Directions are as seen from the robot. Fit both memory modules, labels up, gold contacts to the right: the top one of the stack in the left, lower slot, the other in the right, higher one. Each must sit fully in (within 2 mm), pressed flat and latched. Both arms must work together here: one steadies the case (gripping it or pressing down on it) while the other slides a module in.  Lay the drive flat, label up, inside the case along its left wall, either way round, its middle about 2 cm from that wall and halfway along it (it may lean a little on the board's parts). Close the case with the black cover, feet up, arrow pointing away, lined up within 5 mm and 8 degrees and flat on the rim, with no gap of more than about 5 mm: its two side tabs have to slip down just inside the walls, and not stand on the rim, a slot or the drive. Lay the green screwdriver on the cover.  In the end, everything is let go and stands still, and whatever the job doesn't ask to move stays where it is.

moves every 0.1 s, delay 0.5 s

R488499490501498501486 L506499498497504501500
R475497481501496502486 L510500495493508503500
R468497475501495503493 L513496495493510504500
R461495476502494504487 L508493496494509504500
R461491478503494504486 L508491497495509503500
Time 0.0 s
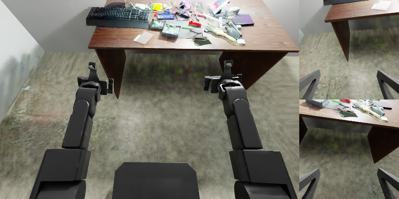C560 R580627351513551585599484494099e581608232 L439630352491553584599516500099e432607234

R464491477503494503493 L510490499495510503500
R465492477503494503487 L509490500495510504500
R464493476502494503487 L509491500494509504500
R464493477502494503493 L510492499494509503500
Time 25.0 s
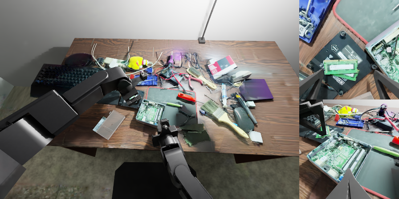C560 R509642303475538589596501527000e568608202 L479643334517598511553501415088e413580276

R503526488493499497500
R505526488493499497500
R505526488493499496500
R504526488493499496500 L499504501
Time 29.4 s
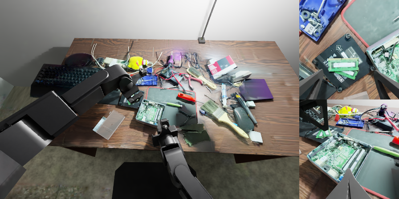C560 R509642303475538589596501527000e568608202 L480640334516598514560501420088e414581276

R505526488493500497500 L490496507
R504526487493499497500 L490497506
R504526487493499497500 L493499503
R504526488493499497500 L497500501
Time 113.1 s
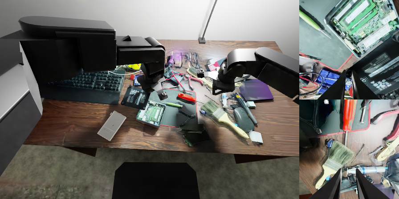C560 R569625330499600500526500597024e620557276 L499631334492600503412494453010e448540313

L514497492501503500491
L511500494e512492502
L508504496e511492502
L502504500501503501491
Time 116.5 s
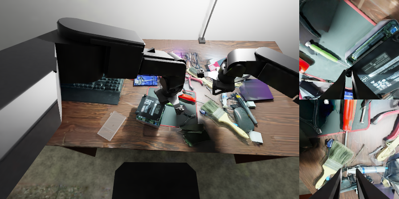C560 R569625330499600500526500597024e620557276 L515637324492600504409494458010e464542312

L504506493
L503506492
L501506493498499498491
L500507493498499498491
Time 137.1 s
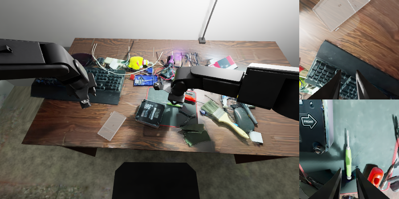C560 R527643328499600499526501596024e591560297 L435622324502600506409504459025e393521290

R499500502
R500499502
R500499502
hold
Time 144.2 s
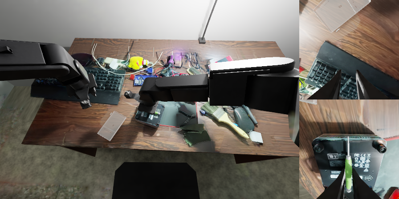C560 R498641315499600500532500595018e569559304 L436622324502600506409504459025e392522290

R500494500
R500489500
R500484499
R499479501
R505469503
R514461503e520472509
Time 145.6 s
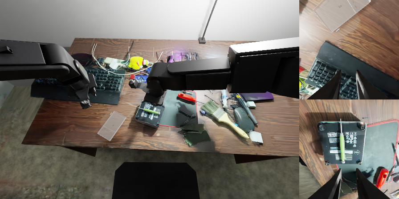C560 R506625317499600500532500595025e579548307 L436622324502600506409504459025e392522290

R523494499
R519495497
R521494499
R521495502
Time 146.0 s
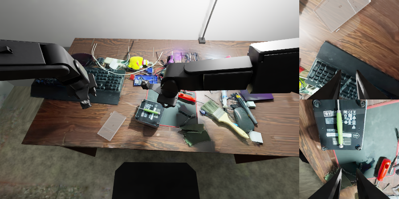C560 R520623316499600500532501595025e590544304 L436622324502600506409504459025e392522290

R516496500
R512496499
R512496500e507489498
R512496501e507489499
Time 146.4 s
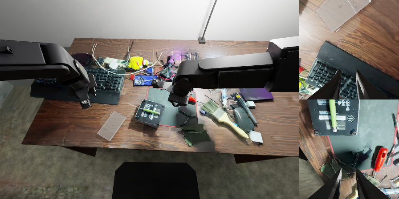C560 R526622315499600499532501595025e597541302 L436622324502600506409504459025e392522290

R512495501
R511497499
R509498499
R507498500
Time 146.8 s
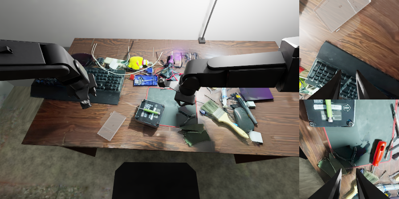C560 R531621315499600499532501595025e601539300 L436622324502600506409504459025e392522290

R504497500
R504497500
R504498500
R504498500
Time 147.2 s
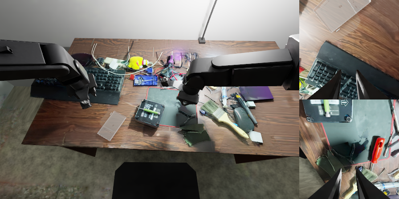C560 R534620315499600500532501595025e603536300 L436622324502600506409504459025e392522290

R504499500
R502499500
hold
hold
hold
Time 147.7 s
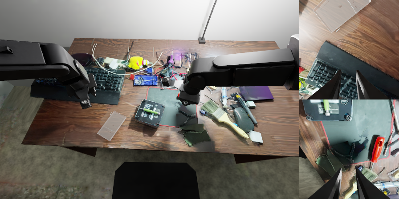C560 R535620315499600500532501595025e603536300 L436622324502600506409504459025e392522290

hold
hold
hold
hold
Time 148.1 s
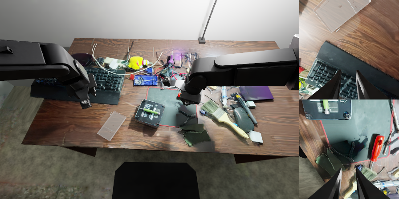C560 R535620315499600500532501595025e604536299 L436622324502600506409504459025e392522290

hold
hold
hold
hold
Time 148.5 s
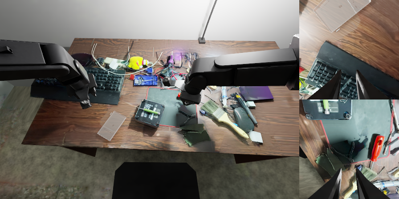C560 R535620315499600500532501595025e604536299 L436622324502600506409504459025e392522290

hold
hold
hold
hold
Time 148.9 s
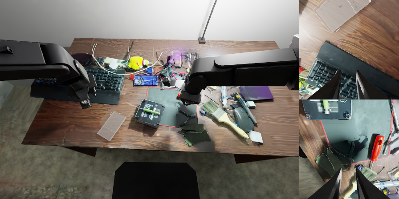C560 R535620315499600500532501595025e604536299 L436622324502600506409504459025e392522290

done
